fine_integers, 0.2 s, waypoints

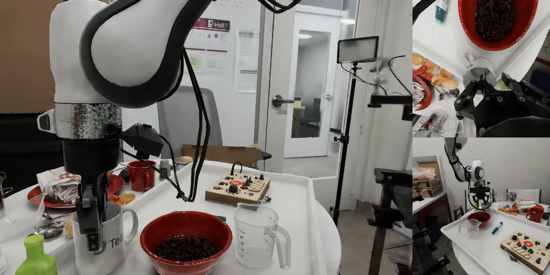R 652 217 79, 0 -1 -100, -64 76 0, 46. Camera 348 474 310, 40 -90 -18, -91 -41 2
65193,21725,7937,10771,-29505,84,4598

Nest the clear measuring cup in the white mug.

65165,21761,8768,10749,-29491,6,4573
